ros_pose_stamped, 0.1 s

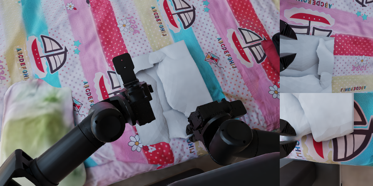R 216 -162 46, -9 11 -99, -100 1 9, 9. L 420 -15 145, 47 -8 -88, 0 -100 9, 27. Camera 160 54 929, 29 -10 -95, -34 -94 0
right_pose: {position: {x: 0.2165, y: -0.1617, z: 0.0463}, orientation: {x: -0.702, y: 0.709, z: 0.071, w: 0.009}}
right_gripper: {position: 0.0094}
left_pose: {position: {x: 0.4196, y: -0.0154, z: 0.1445}, orientation: {x: 0.969, y: 0.013, z: 0.242, w: 0.044}}
left_gripper: {position: 0.0272}

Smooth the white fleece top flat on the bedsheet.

right_pose: {position: {x: 0.2271, y: -0.1622, z: 0.0705}, orientation: {x: -0.702, y: 0.709, z: 0.067, w: 0.012}}
right_gripper: {position: 0.0000}
left_pose: {position: {x: 0.4215, y: -0.0140, z: 0.1512}, orientation: {x: 0.969, y: 0.014, z: 0.243, w: 0.044}}
left_gripper: {position: 0.0280}
